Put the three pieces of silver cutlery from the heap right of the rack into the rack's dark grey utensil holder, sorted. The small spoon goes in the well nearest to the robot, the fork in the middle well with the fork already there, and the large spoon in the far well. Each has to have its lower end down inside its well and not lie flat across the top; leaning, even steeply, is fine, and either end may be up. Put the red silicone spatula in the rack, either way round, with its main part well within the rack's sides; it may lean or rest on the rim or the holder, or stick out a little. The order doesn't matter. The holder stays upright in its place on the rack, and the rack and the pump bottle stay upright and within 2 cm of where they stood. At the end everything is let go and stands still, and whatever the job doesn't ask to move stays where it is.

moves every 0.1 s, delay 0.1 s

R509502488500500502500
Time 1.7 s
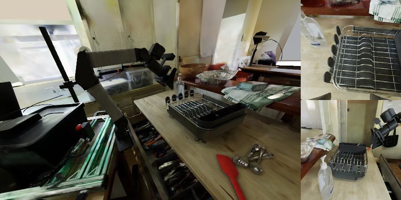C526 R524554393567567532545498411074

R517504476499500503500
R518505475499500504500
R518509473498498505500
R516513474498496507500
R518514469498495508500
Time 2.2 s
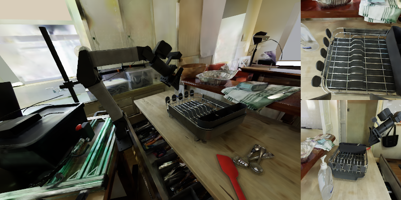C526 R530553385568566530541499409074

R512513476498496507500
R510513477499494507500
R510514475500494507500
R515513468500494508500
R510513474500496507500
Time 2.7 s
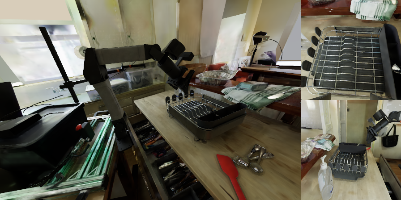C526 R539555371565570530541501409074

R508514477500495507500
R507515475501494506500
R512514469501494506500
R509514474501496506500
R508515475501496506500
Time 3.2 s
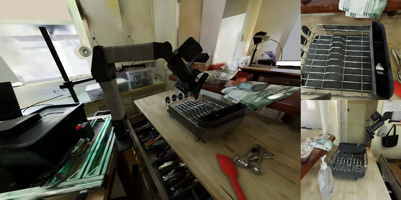C526 R546557358563571531541503409074

R507515475501495506500
R511516469502495505500
R507515473501497505500
R505518474501496505500
R505517475501495505500
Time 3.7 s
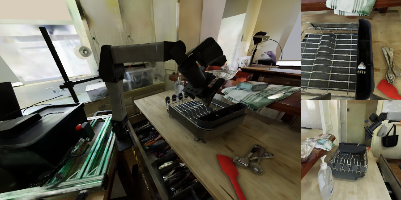C526 R552559346562572531542504409074

R508516473502495504500
R506517473502497504500
R502517478502497505500
R501515485502497505500
R501514489502497504500
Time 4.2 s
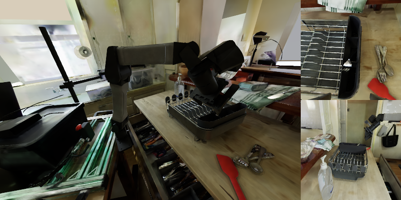C526 R556562334560573533543504410074

R500514490502497504500
R498514491502498504500
R499513492502498504500
R498513492502498504500
R499513492502498504500
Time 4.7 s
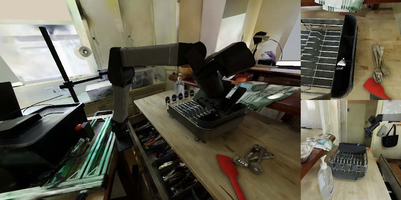C526 R558563330560573533544504410074

R499514492502498505500
R498513495502499505500
R497513498502499505500
R495512501502499504500
R495512501502499504500
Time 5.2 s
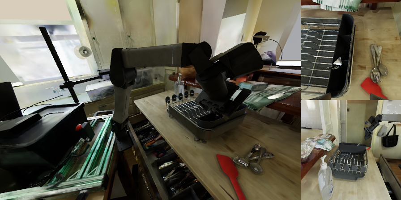C526 R559564328560573533545504411074

R495512500502499504500
R496511500502499504500
R496511500502499504500
R496510501502499504500
R497507501502499503500
R498503501
hold
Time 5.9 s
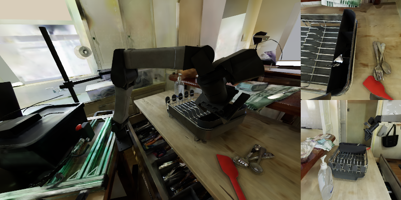C526 R557567328557574536546508411074

hold
R502498500
R502498499
R502498499
R502498499
R501498499
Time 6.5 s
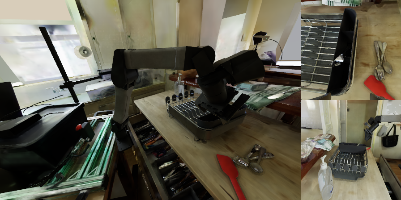C526 R557567328556574536546509412074

hold
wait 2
R507501495499501498490
R513503491499501497490
R525510485498501496487
R534516480498500495494
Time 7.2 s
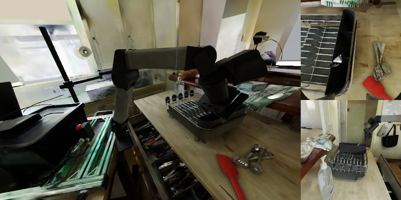C526 R559567327557574536545508411060

R530515482498500495494
R530518484498500495496
R531518485498500494489
R537519484497499493500
R540523484497499493493
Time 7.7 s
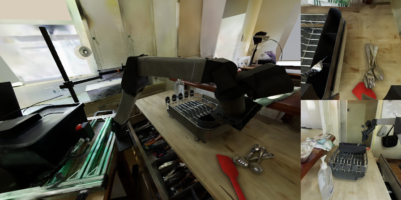C526 R569576321559573535545506411044

R539527485497499494489
R537527486497499494500
R537527488497499493493
R538527489497499492489
R538527490496499492500
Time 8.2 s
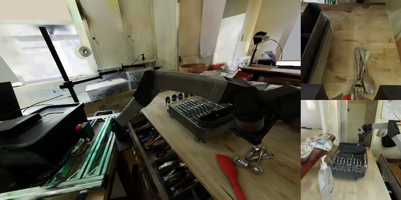C526 R581587315561571534546503411027

R537526492496499492500
R534524493496499492500
R529521494497500492500
R526516496497500493500
R521510498497500494500
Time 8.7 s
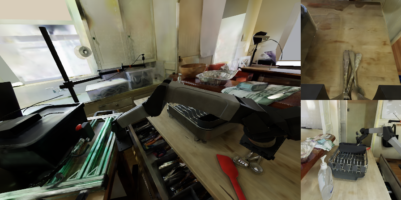C526 R592600310566568532546497411026

R518508500497499495500
R514508501498499496500
R512509502498500496500
R511511502499500497500
R509512502
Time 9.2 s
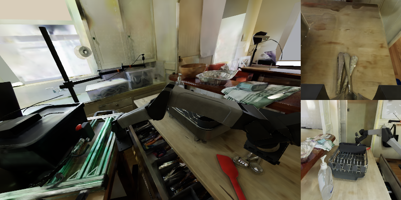C526 R597603309569565531546493411026

R507515503499500499500
R507516503
R506512504
R505509504
R505507504
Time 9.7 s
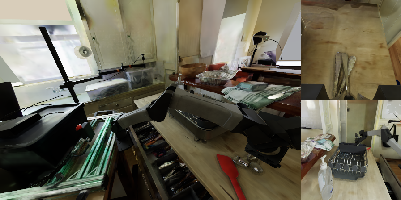C526 R598606308570565531546492411026

R504506504
R504506504
R504506504
R503506504
R501505503
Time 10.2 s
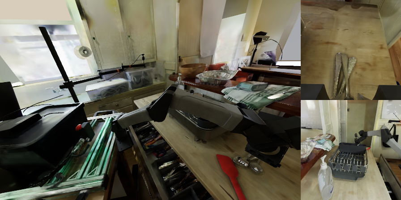C526 R599606309570564531546492412026

R500503500
R499503498
R498503498
R498503499
R498502499
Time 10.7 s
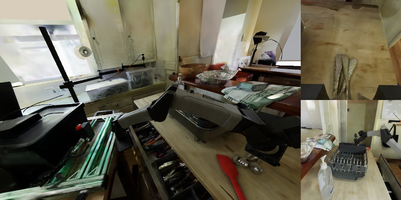C526 R600607310570564530546491412026

R498501500
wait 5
R500503499
R501507498
R501510498499500500500
R502513499
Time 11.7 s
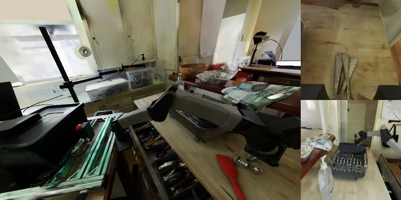C526 R599608310570565530546492412026

R502513499
R503511498
R503510497
R503509498
R503509498
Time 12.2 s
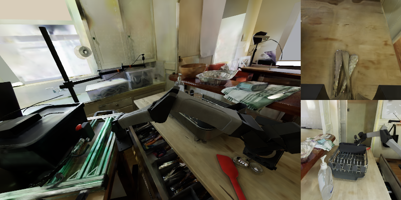C526 R599612310569565530546492412026

R503508498
R503508498
R502509499
R501509499
R500509499
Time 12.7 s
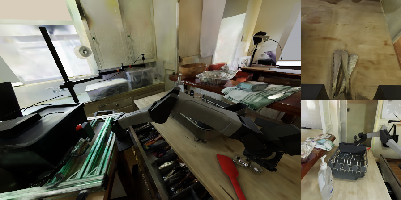C526 R600614309570565530546491412026

R500508500
R500508500
R499508500
R499508500
R499508500
R498507501
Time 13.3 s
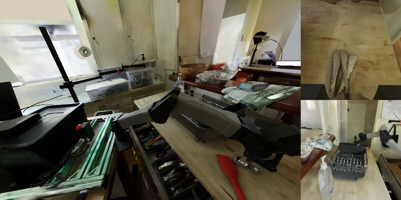C526 R600614309571564530546490412026

R499504500
R499501500
hold
R499501500499500501474
R499500501499500501474
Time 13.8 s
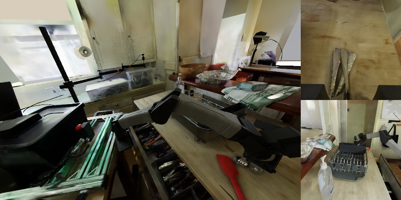C526 R600616309570564530546491412019

R500500499499500500487
R499500499499501500491
R499500499499501501491
R499500500499501501491
hold
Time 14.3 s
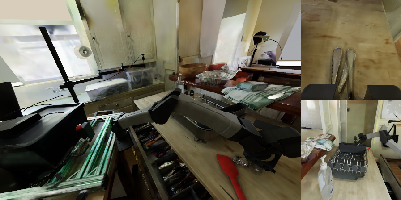C526 R600616309570565530546491412009

hold
R499500498
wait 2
R500493499
R500487499499500501491
R498475500495499502491
R497462502492497502491
R494451506487493502491
R492440509482491501491
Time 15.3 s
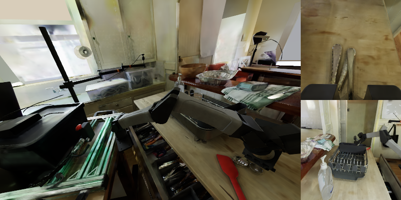C526 R598615308566571525546489412009

R489432512479488501491
R487424512477487499491
R487420508476486498491
R485421504476487497491
R482427503476487499491
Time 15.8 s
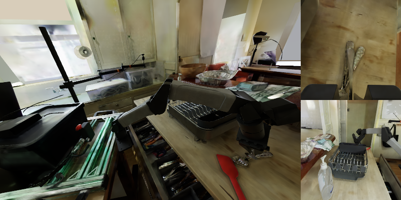C526 R591601313556582514559473424009

R479434504477487500491
R476437505477487501491
R475438507478487502491
R474435507478487501491
R475432507478486500491
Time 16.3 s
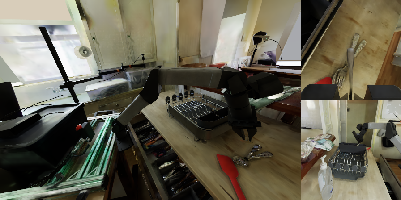C526 R583587314548588500571461441009

R472432509478486500491
R472433510478486500491
R470435512478487500491
R470438513478487501491
R469441515478487501491
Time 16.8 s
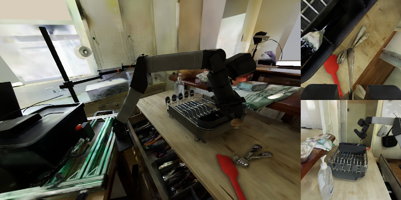C526 R570569318541589481583455469009

R469444515479487501491
R468448517479487502491
R469450518480487502491
R473457517482487501491
R477464515485489500491
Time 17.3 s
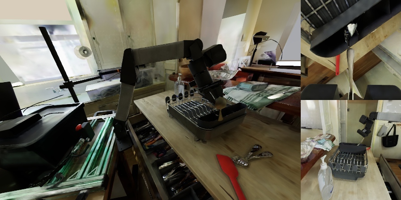C526 R558556325537585464591459496009

R482469512488491499491
R487472509491493498491
R491476509494494497491
R492479509495495496491
R492481509496495496491
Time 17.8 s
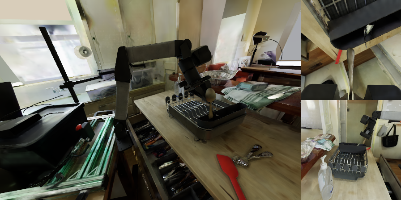C526 R552552329535582454593466511009

R493481510497495495491
R494481510498495495491
R495480510498495494491
R497481508499496494491
R499481506501497493491
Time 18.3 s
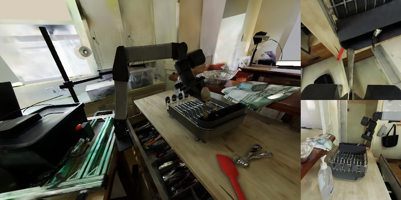C526 R548553332534579450594472519009

R501481504502498492491
R501481503503498492491
R501482503504498492491
R501482504504498492491
R502484504504499492491
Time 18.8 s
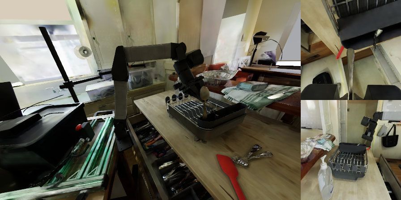C526 R548551332535578449594472521009

R503490504504499494491
R504497504503499497491
R504500503
R503500502
R502500501
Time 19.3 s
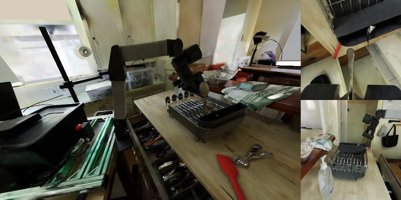C526 R548548333540578451592466521009

R502500500
hold
hold
hold
R500502500
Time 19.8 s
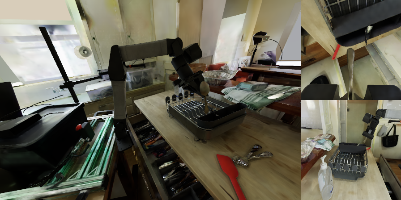C526 R548547333541578452591465521009

R500502500
R501505498
R501508496
R502513497
R503519499
R505527501
R507531502
R510538505
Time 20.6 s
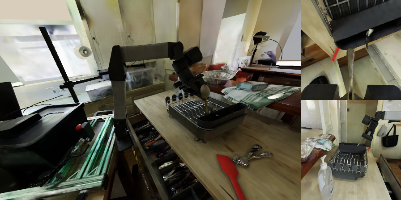C526 R549550334541578452591465521009

R512542506
R510534505
R510530506
R509525505
R507526504
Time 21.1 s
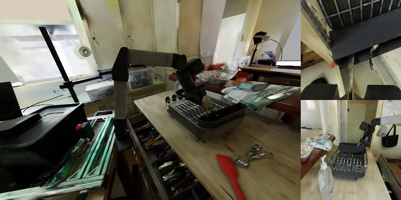C526 R553563335540578452592466522009

R505524503
R503522502
R502519502
R501518502
R500518502
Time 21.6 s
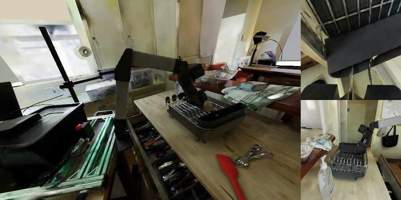C526 R556569336541578453591465522009

R499517501
R499517501
R498517500
R498516500
R497514500
